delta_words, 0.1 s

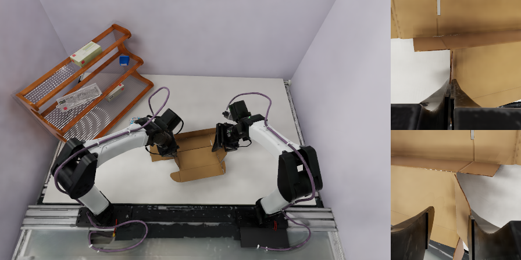R 136 884 448, -45 88 18, 89 44 10, 41. L -45 879 420, 25 93 27, 91 -32 26, 1. Camera 969, 4 85 52, 100 -5 0

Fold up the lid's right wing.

R left 2 up 6 near 2 tipaway 1 ccw 1 tipright 8 close 20 L right 0 close 1
